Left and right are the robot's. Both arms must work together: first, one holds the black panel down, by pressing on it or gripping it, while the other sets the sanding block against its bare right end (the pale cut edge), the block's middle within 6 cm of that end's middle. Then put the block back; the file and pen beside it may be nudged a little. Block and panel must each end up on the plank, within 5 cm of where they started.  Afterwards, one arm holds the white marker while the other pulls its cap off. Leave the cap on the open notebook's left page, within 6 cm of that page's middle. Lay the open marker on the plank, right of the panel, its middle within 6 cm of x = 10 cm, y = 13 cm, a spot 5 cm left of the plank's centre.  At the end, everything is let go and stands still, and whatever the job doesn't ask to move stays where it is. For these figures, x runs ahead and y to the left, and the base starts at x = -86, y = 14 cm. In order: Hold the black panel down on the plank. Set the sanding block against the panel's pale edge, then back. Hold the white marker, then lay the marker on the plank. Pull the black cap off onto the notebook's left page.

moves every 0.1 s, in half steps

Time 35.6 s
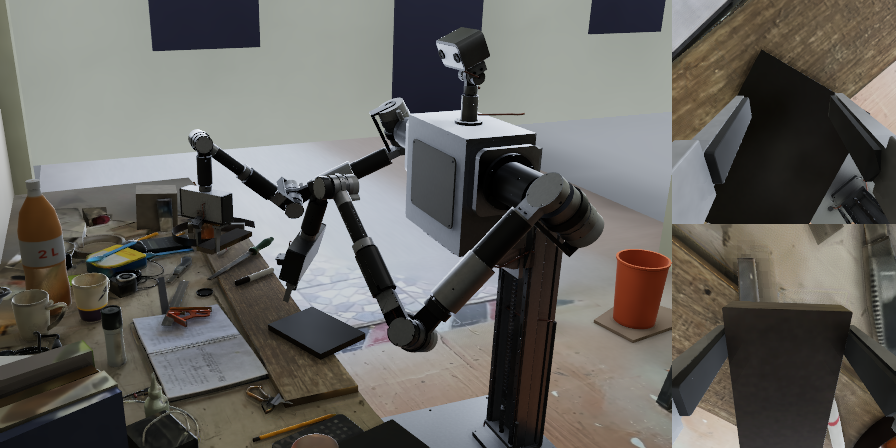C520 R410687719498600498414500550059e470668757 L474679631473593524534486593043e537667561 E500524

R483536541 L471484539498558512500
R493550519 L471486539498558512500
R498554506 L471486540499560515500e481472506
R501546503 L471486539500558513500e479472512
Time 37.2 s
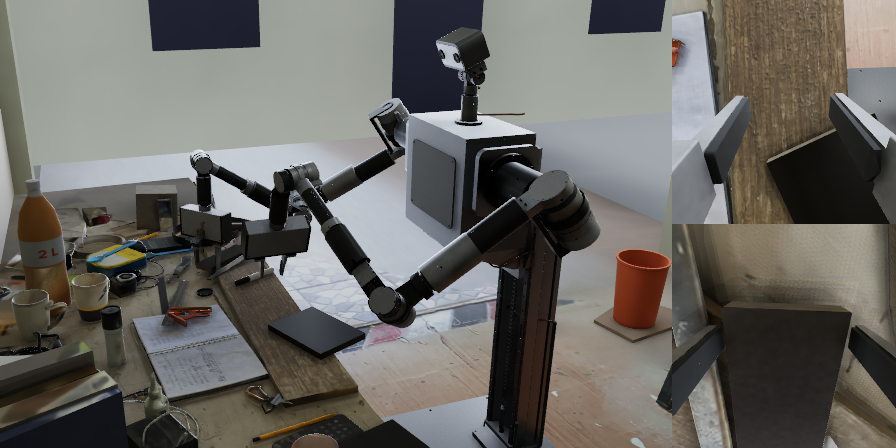C520 R409702723498600498413500550068e475675761 L462675648486590540594500534043e527652563 E500524

R500498500500500500495
hold
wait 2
R500482500
R502464501
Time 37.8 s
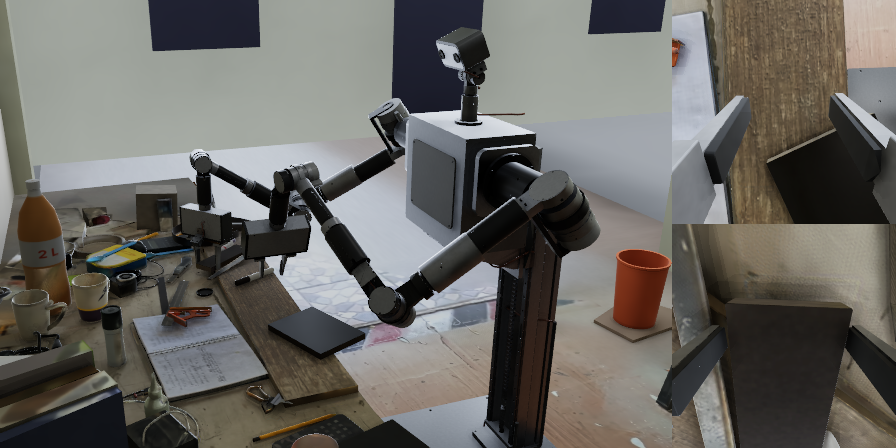C520 R409701723499600498413500550066e475674760 L462675648486590540594500534043e527652563 E500524

R503446499
R505434498
R535446485494506506500
R562464475485512512500
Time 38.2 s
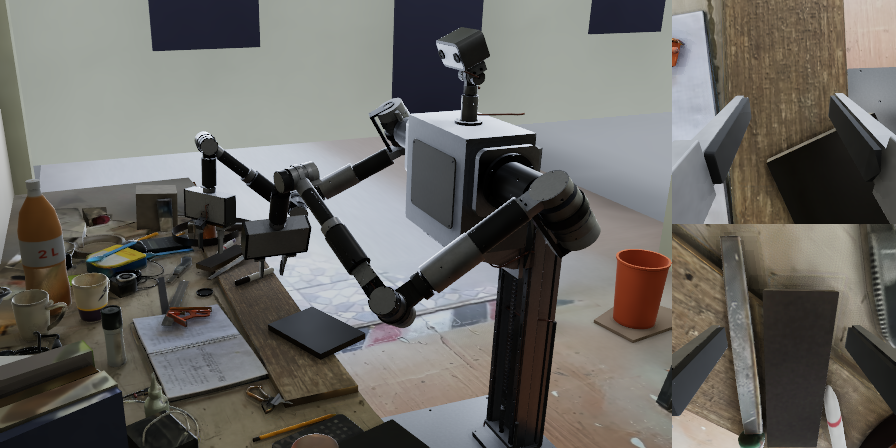C520 R414689721495600495415499553065e475673759 L462675648486590540594500534043e527652563 E500524

R588492468483514513477
R602504465480516514477
R609510463480516514492
R607510464480516514500
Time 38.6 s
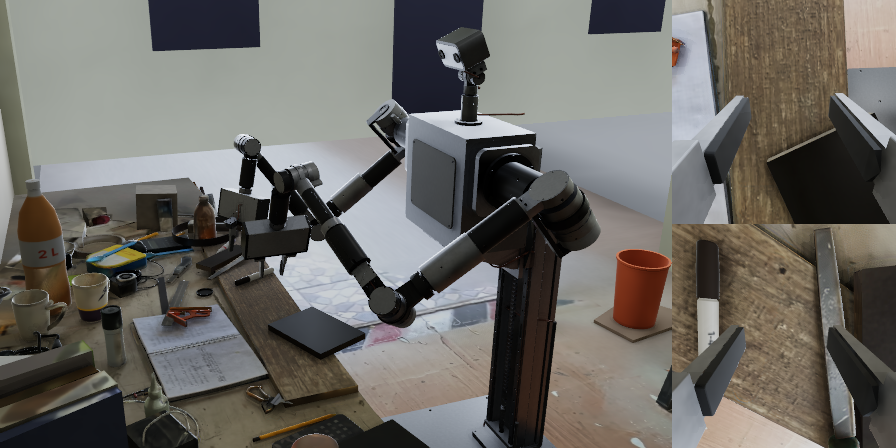C520 R435689714483597482422498563045e490687757 L462675648486590540594500534043e527652563 E500524

R590510469483514513500
R575512474483512511500
R548516483492506505500
R526520492
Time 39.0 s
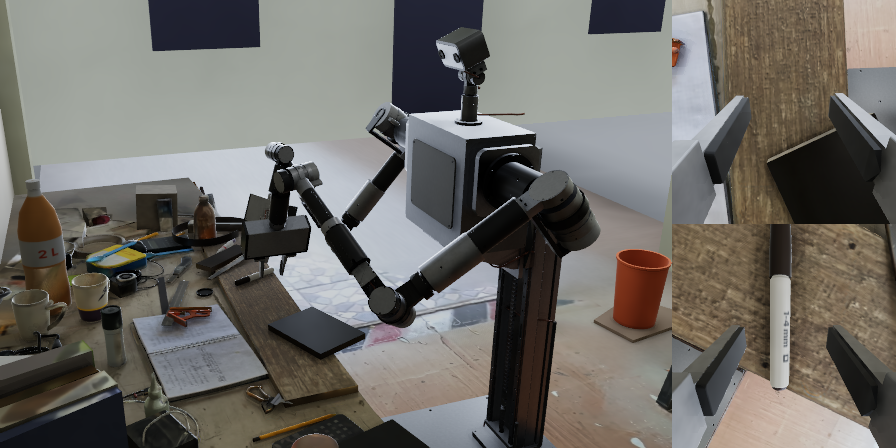C520 R448691709476594475427500568044e504696755 L462675648486590540594500534043e527652563 E500524

R510510497
R504504499
hold
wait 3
R501510498497502501500
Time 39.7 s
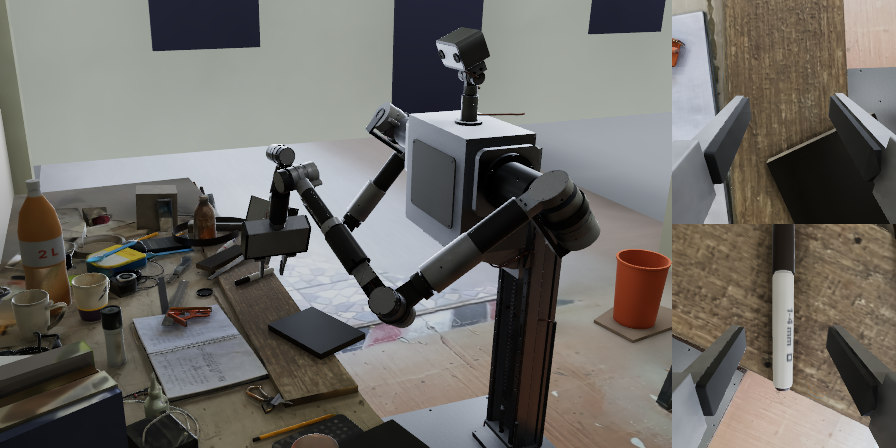C520 R449693709476594474427500568044e506697756 L462675648486590540594500534043e527652563 E500524

R499522497
R501530498
R503532499
R503530499
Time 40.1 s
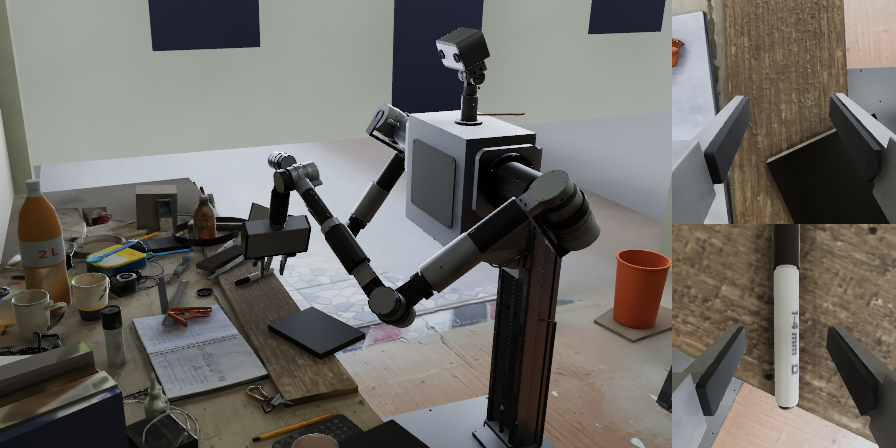C520 R449698708475593473427500569044e511700757 L462675648486590540594500534043e527652563 E500524

R502528501
R502522501
R502520501
R500510500500500500460e502502513
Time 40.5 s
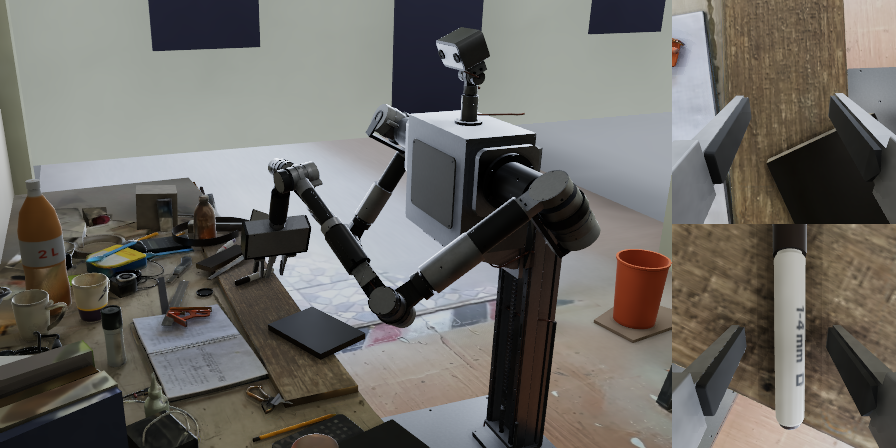C520 R449702708475593473427500569032e514701759 L462675648486590540594500534043e527652563 E500524

R500502500501500498460e496498511
R499500502500500500482
R500500500500500500486
R500500500500500500486
R500500500500500500486
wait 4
R500482500
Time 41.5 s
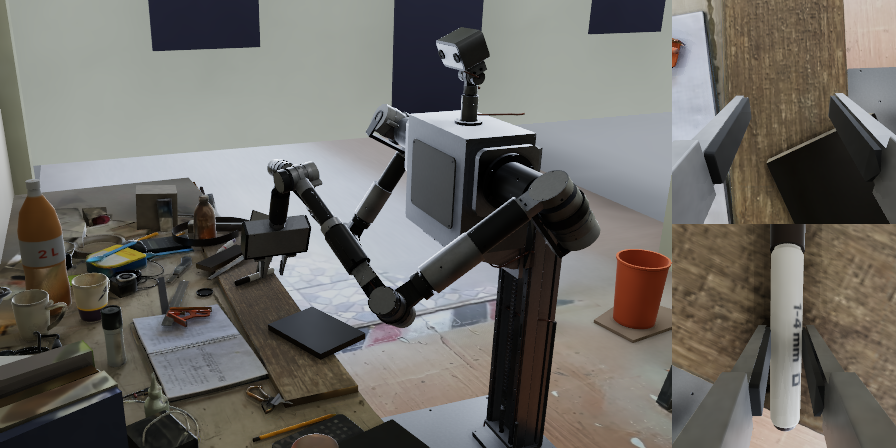C520 R449702708476593474427500569015e513701760 L462675648486590540594500534043e527652563 E500524

R500462500
R498448489499498502490
R497440480499496502490
R497454473500472500490
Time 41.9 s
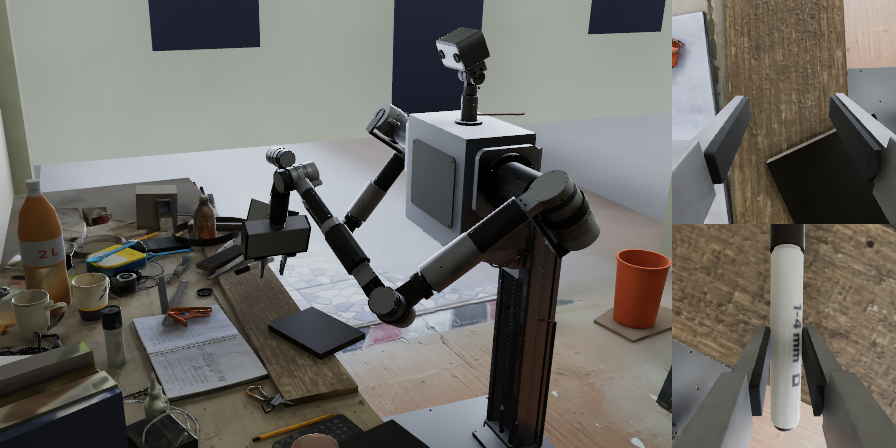C520 R449693706477593473424500565015e505697756 L462675648486590540594500534043e527652563 E500524

R498472470500450500490
R498484465500446500490
R497488461500444500490
R498490457500442500490e456472503 L495502515
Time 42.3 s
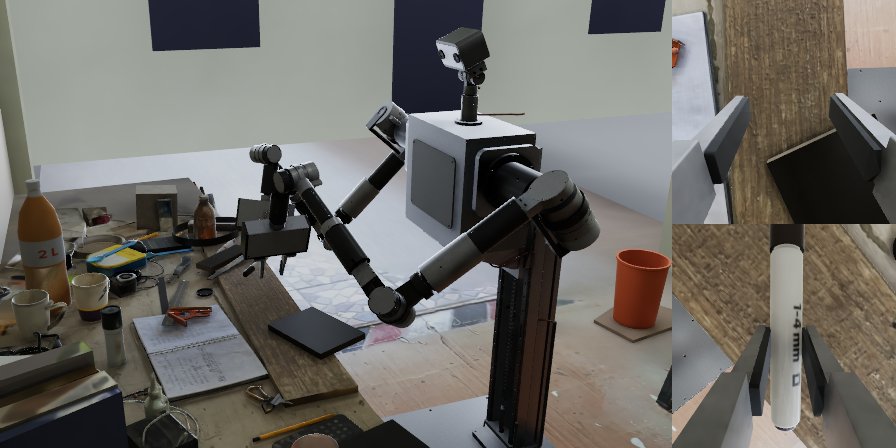C520 R449690699488593466406500533015e497693755 L462675648486590540594500534043e527652563 E500524

R499492455500442500490e455470501 L489504530
R497492456502442501490 L483508553e485480535
R497492456502442501490 L477510570e480476550
R499492461500452500490 L478514562
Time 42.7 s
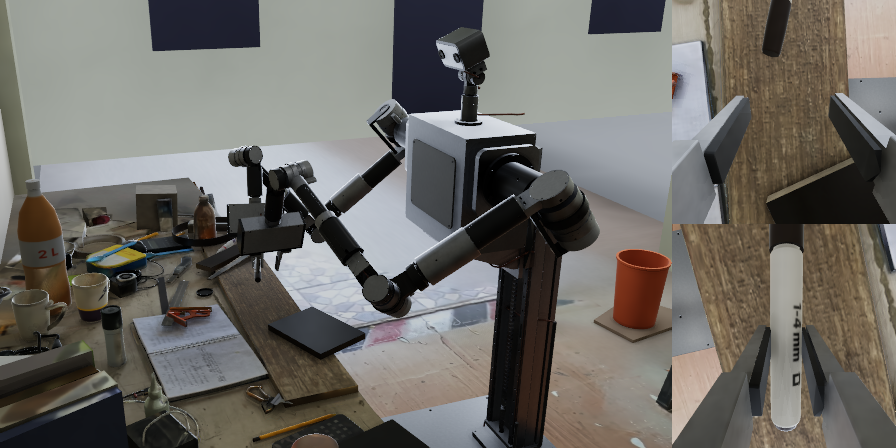C520 R449688689505594466401500485015e488685753 L458677660486590541594499534043e524649571 E500524

R499494468500462500490 L484518551
R499496478500472500490 L489526536
R498496487500482500490 L492530527
R498498493500492500490 L494534521
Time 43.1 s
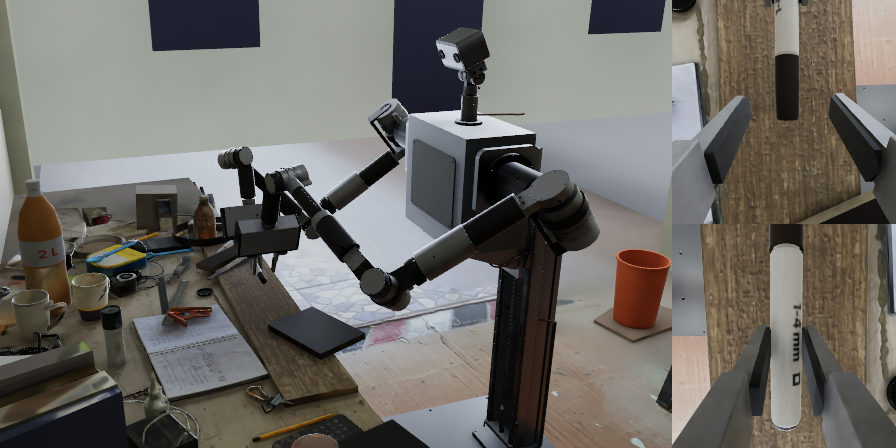C520 R449688685511594467406500467015e484682751 L455682667485590541594500534043e524649578 E500524

L496536518
L497532514
L496526511
L498512506
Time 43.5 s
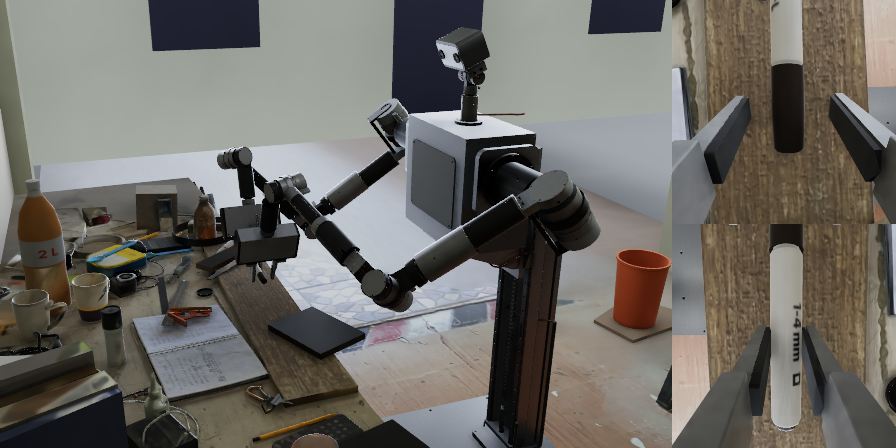C520 R449688684512594467406500467015e484682751 L454687669485590541594500534043e524651580 E500524

hold
hold
hold
L500500500500500500483
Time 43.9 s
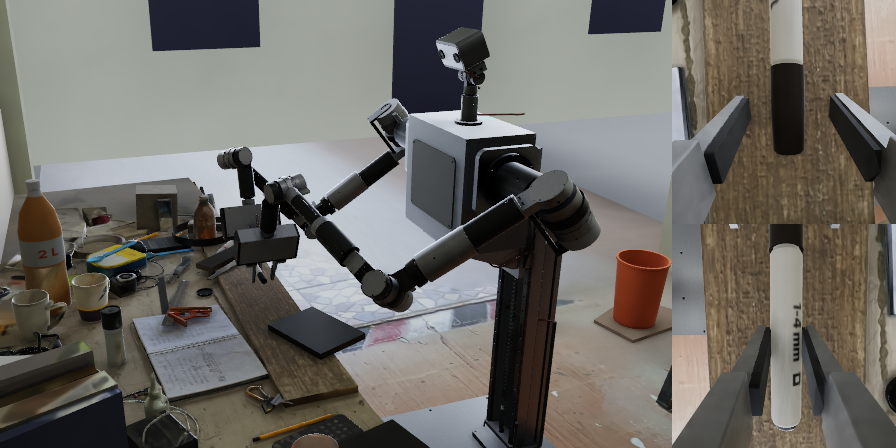C520 R449688684512594467406500467015e484682751 L454688670486590541594500534037e524651580 E500524

L498498499500500500483
L498498499500500500468
L500500500500500500472
L500500500500500500484
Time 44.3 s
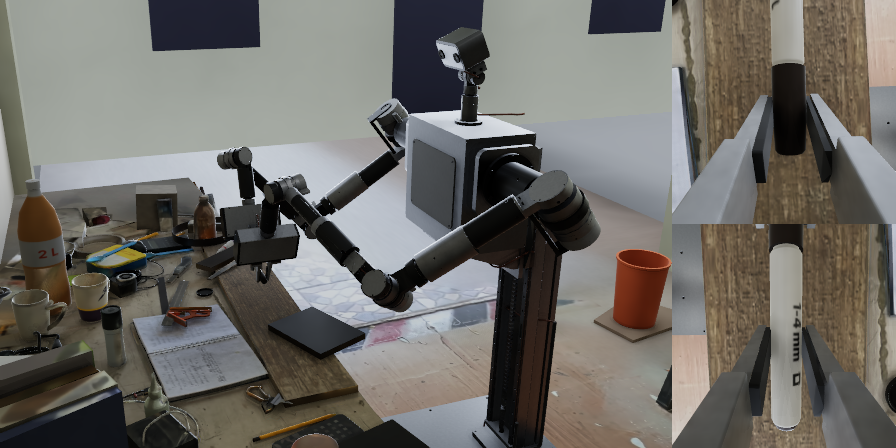C520 R449688684512594467406500467015e484682751 L454688670485590541594500534017e524651580 E500524

L500498500500500500484
L500500500500500500484
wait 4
L504498489
L508498477
L510500465
L514500456
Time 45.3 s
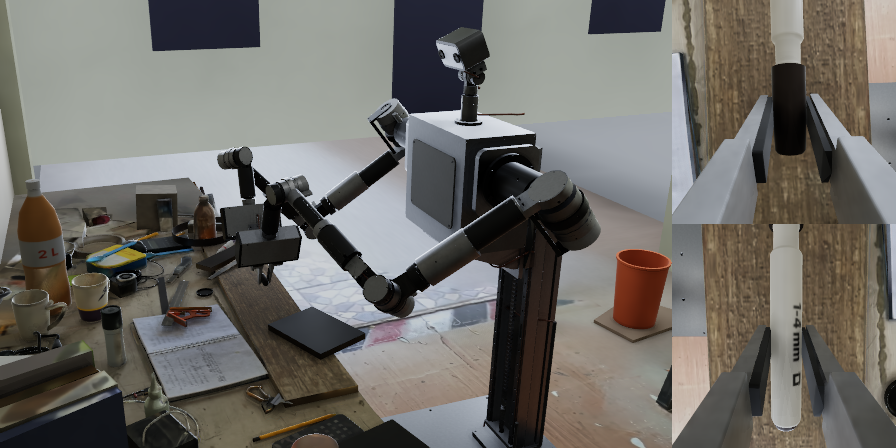C520 R449687684512594467406500466015e484682751 L456688665485590541594500534016e526653575 E500524

L520500439
L524500428
L508504418500496500490
L495504413500492500490e524524456
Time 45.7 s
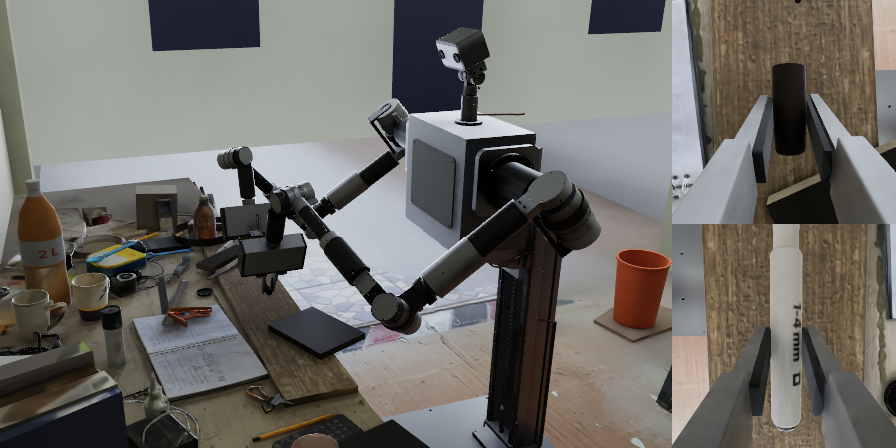C520 R449687684512594467406500466015e484682751 L459688649485590541594500535016e529657564 E500524

L470506404500488500490e520516461
L452508402500484500490
R500510500 L444506395500482500490
R500520500 L443504397500482500490
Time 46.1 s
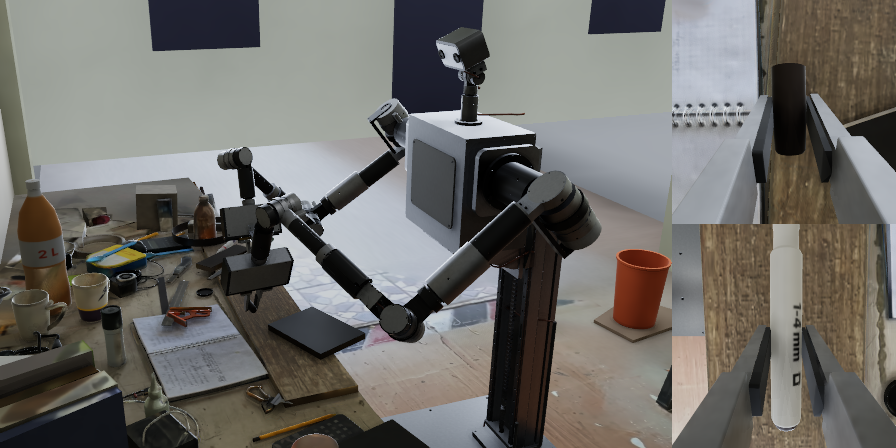C520 R449688684512594467406500466015e484682751 L451689631481590539590500544016e532658556 E500524

R502528501 L444506395500482500490
R502530501 L444506395500484500490
R501530503 L445506398500484500490
R499530502 L448504403500482500490
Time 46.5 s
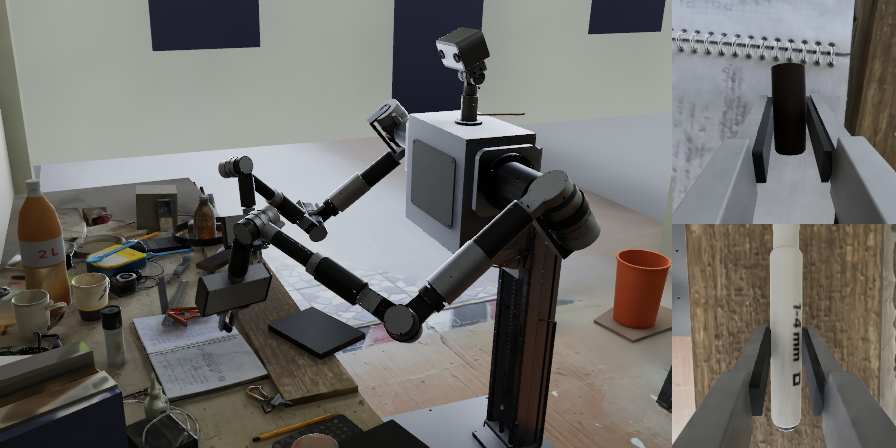C520 R449694684512594467406500466015e487685753 L438691607476590536583500556016e533654548 E500524

R500532500 L457514423500486500490
R502532501 L468526442500488500490
R502526501 L483540464500494500490
R502522501 L492546482
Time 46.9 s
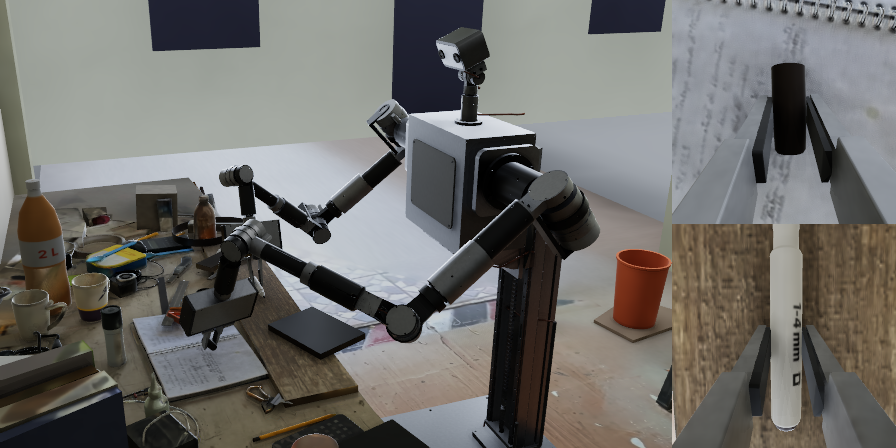C520 R449700684512594467406500466015e489687755 L432695597473590535579500561017e534653546 E500524

R500512500 L497542490
L501532498
L502516501
L502504501
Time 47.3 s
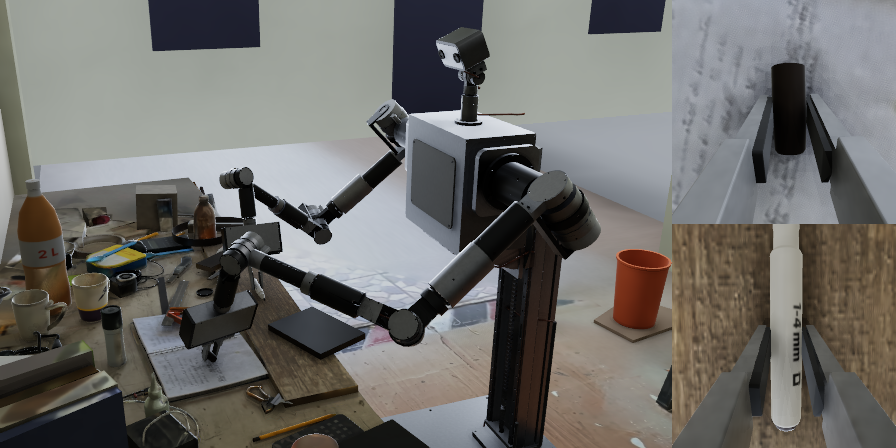C520 R449701684512594467406500466015e490688756 L431702596473590535579500561017e535656546 E500524

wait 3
R500502500 L500504500
R502506501 L500508500
R500508500 L500508500
R500508500 L500506500
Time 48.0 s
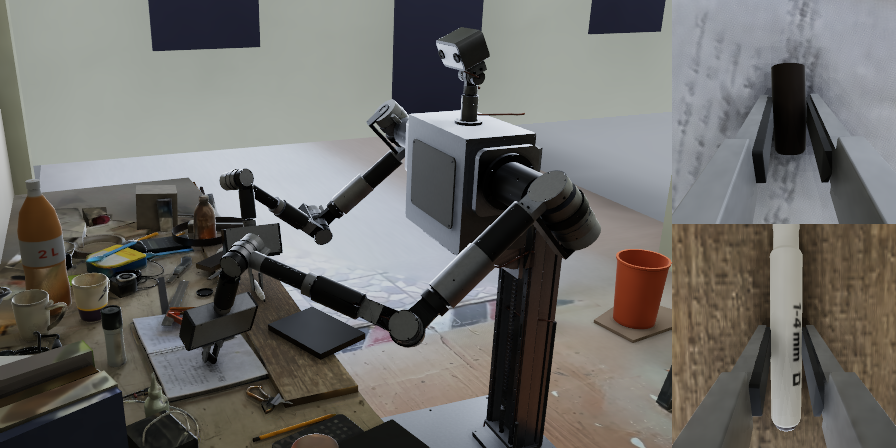C520 R449702684512594467406500466015e490688756 L431703596473590535579500561017e535656546 E500524

R500506500 L500508500
R500504500 L499508502
L499504502
hold
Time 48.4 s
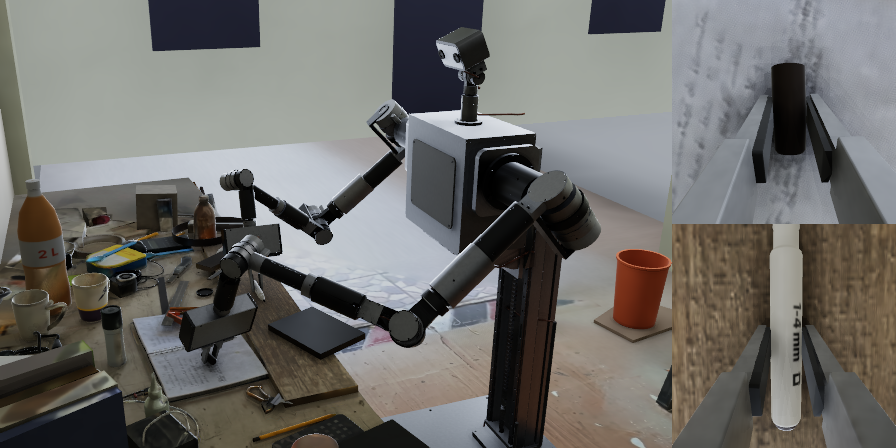C520 R449703684512594466406499466015e491688756 L431704596473590535579500561017e535656546 E500524

R499500502
R500498500 L501500498
R502498501
R500500500 L500500500
R500500500
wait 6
R500500500500500500522 L501502498500500500520
R500500500500500500522 L500500500500500500520
R500500500500500500510 L500500500500500500509
hold
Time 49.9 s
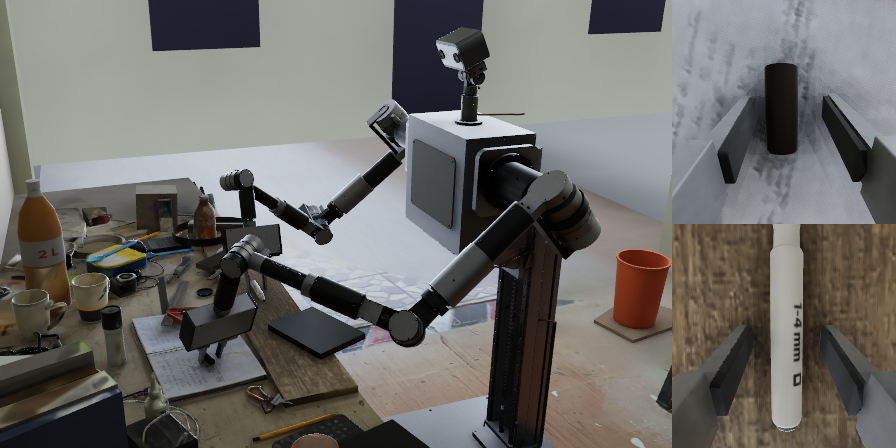C520 R449703684511594467406499466037e490688756 L431704597473590535579500561035e535656546 E500524

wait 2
R499480502 L503482497
R499464504 L504466495
R495438507 L506440489
R494418511 L507418487
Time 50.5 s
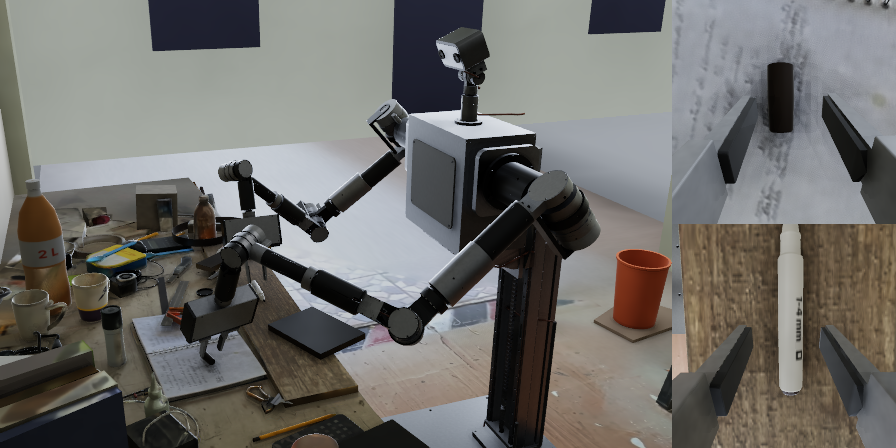C520 R449694686512594468406501466037e487685754 L433696595474590535579499561035e534654545 E500524

R492416510 L507416487
R493422508 L506424489
R494444504 L503446491
R497464503 L502464494
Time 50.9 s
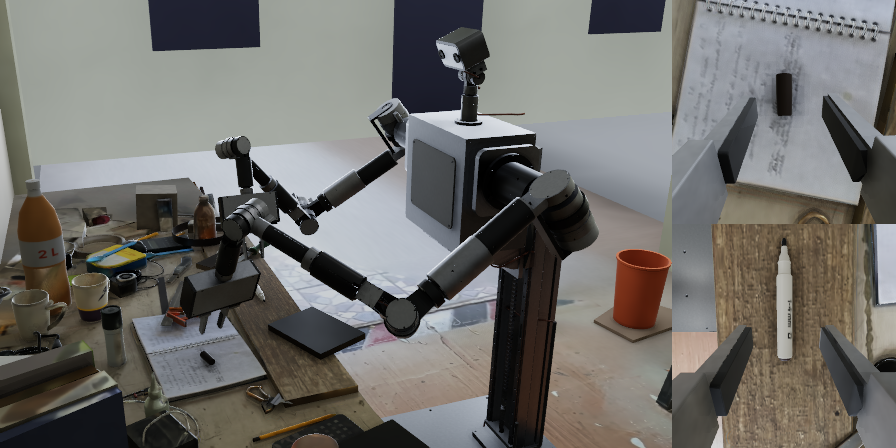C520 R447681687512594467406500467037e480678751 L434683593473590535579500561035e533648542 E500524

R499482502 L501482496
R498494499 L499494497
Le499506508
Le499506508
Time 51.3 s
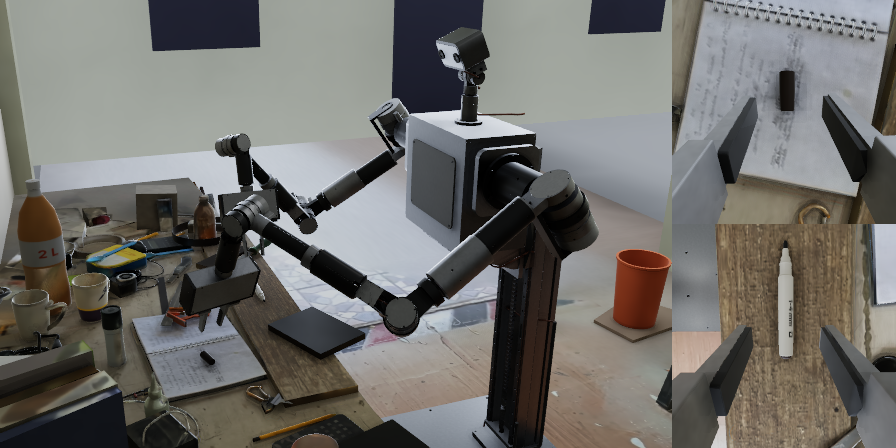C520 R448679688512594468406500467037e480678750 L434681592473590534579500561035e533648542 E500524

hold
hold
hold
hold
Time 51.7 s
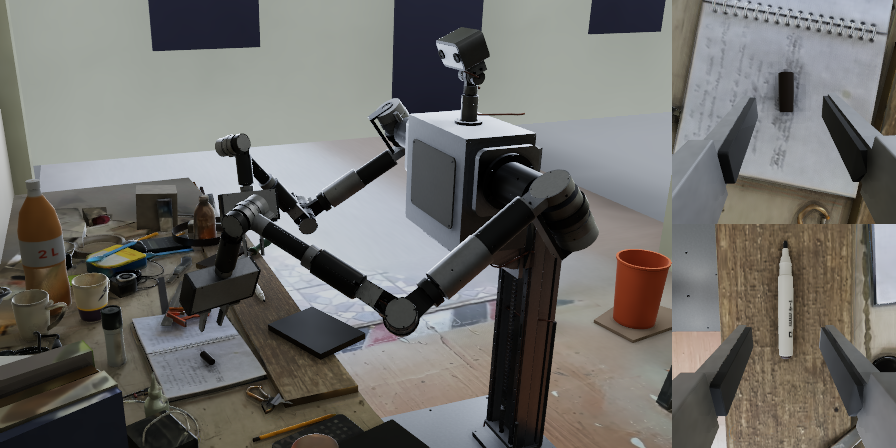C520 R448679688512594467406500467037e480678750 L434681592473590534579500561035e533648543 E500524

hold
hold
hold
hold
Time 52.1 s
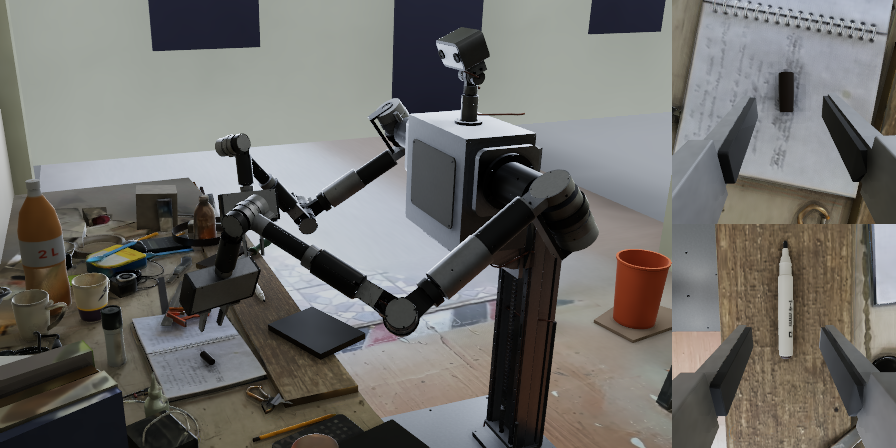C520 R448679688512594467406500467037e480678750 L434681592473590534579500561035e533648543 E500524

hold
hold
hold
hold
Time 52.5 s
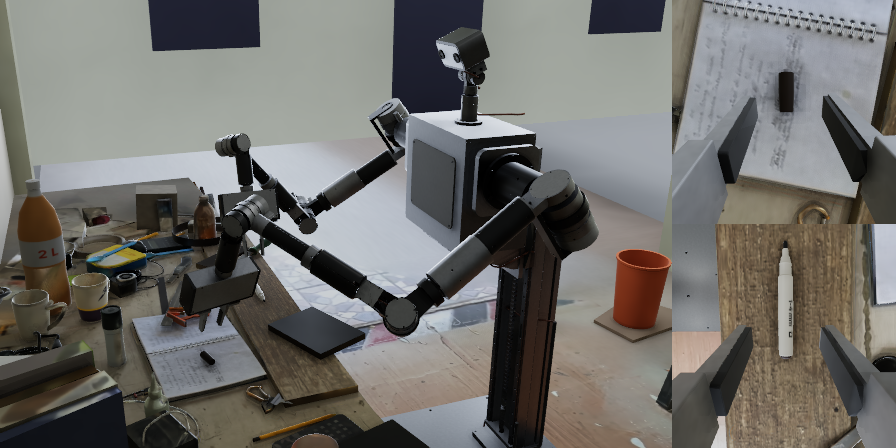C520 R448679688512594467406500467037e480678750 L434681592473590535579500561035e533648543 E500524

hold
hold
hold
hold
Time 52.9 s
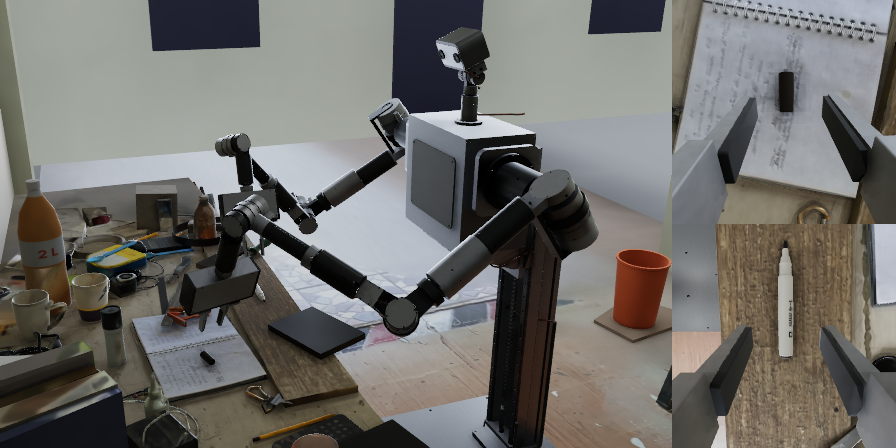C520 R448679688512594467406500467037e480678750 L434681592473590535579500561035e533648543 E500524

done
